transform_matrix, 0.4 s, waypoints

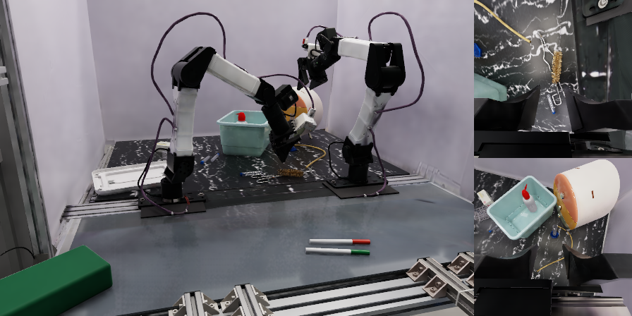R 344 -245 295, 83 26 -50, 29 -96 -1, 58. L 110 -80 91, 11 -53 -84, -94 21 -26, 54. Camera -997 335 456, 93 -21 -31, -22 -98 0
right matrix: 0.482 0.292 0.826 0.344 0.141 -0.957 0.255 -0.245 0.865 -0.006 -0.502 0.295; gripper: 0.058
left matrix: -0.311 -0.944 0.113 0.110 -0.822 0.208 -0.530 -0.080 0.476 -0.257 -0.841 0.091; gripper: 0.054

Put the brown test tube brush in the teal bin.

right matrix: 0.460 0.351 0.816 0.323 0.169 -0.936 0.308 -0.245 0.872 -0.004 -0.490 0.299
left matrix: -0.339 -0.937 0.088 0.106 -0.801 0.238 -0.549 -0.093 0.493 -0.257 -0.831 0.085
